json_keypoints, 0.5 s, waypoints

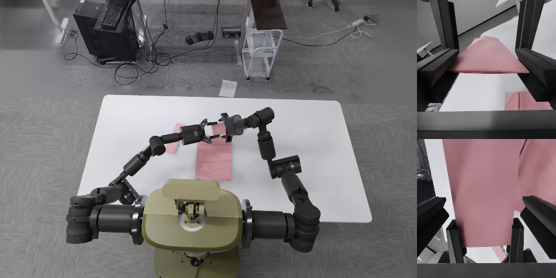R 537 -111 208, 38 34 -86, -86 -21 -46, 76. L 528 -85 212, 37 -91 -21, -85 -23 -47, 58. Camera -142 -41 1379, 46 0 -89, 4 -100 2
{"right": {"points": [491.5, -152.5, 310.7, 578.2, -101.2, 229.8, 495.7, -121.8, 185.3]}, "left": {"points": [483.5, 23.9, 237.6, 494.4, -93.8, 193.7, 560.6, -75.6, 230.2]}}

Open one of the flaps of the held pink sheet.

{"right": {"points": [483.9, -158.3, 325.4, 571.0, -106.5, 244.6, 487.1, -127.7, 199.5]}, "left": {"points": [484.5, 24.4, 238.6, 495.7, -93.0, 195.0, 560.3, -75.6, 229.4]}}
